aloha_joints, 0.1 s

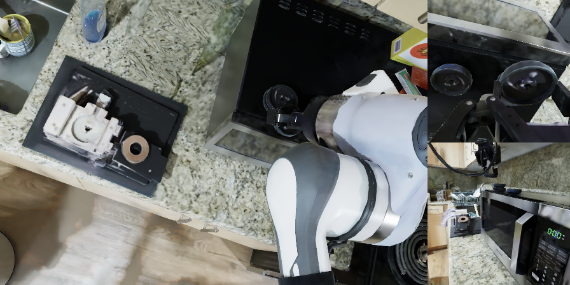R joints -5 0 -6 -99 5 118 -8, 641 -104 370, 33 0 -94, 5 100 2, 60. Camera 452 208 1006, 21 -25 -95, -5 -97 24
[-0.090, 0.000, -0.099, -1.724, 0.085, 2.066, -0.139, 0.69]

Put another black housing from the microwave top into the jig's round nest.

[-0.022, -0.031, -0.026, -1.773, 0.019, 2.093, -0.026, 0.23]
